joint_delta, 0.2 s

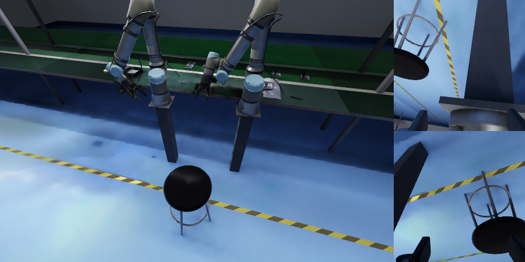R joints -5 -93 -150 -16 119 113, 35 21 767, -45 18 -87, -41 -91 2, 88. L joints 17 -92 -143 -81 116 10, -23 454 768, -22 -73 -64, 97 -15 -17, 88. Camera -1021 -153 1481, 70 14 -70, 18 -98 -2

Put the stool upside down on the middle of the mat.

R623398459698499621501 L619405501630587499500
